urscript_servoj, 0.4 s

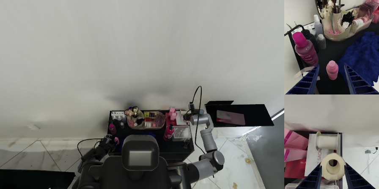R joints -29 -61 11 -84 -59 64 -84, 508 -427 159, 57 4 -82, 7 -100 0, 44. L joints 27 38 -8 -130 50 25 117, 319 180 132, 75 -47 -46, -53 -85 -1, 56. Camera -113 -26 1412, 56 -1 -83, 0 -100 1
servoj([-0.5133, -1.0575, 0.1840, -1.4596, -1.0325, 1.1113, -1.4722]) # right
rq_move(147) # right
servoj([0.4795, 0.6595, -0.1467, -2.2673, 0.8775, 0.4400, 2.0415]) # left
rq_move(117) # left

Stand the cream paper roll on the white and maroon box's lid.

rq_move(163) # right
servoj([0.4598, 0.6554, -0.1703, -2.2312, 0.8822, 0.4198, 2.0563]) # left
rq_move(118) # left
